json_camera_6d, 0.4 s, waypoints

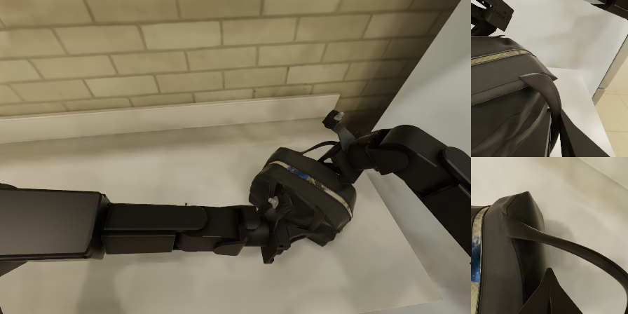R 207 14 510, -42 17 89, 70 -56 44, 0. L 141 150 430, 96 11 25, 11 70 -70, 8. Base. Camera 569, 0 -63 -78
{"right": {"position": [0.207, 0.014, 0.510], "rotation": [-0.576, -0.809, -0.119, 0.700, -0.563, 0.440], "gripper": 0.000}, "left": {"position": [0.141, 0.150, 0.430], "rotation": [0.254, -0.705, -0.663, 0.109, 0.702, -0.704], "gripper": 0.008}, "base": [0.000, 0.000, 0.000]}

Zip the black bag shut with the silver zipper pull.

{"right": {"position": [0.204, 0.018, 0.512], "rotation": [-0.583, -0.804, -0.112, 0.695, -0.566, 0.444], "gripper": 0.000}, "left": {"position": [0.145, 0.145, 0.432], "rotation": [0.252, -0.708, -0.659, 0.127, 0.700, -0.703], "gripper": 0.000}, "base": [0.000, 0.000, 0.000]}
